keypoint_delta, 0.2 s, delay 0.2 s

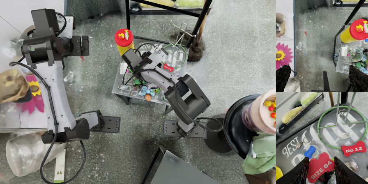R 56 906 357, 40 70 59, 69 19 -70, 42. L -258 664 319, 1 89 46, 100 1 -3, 94. Camera 982, -3 98 21, 100 3 0

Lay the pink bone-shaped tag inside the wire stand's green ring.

R521526514561492474520496462 L500500500
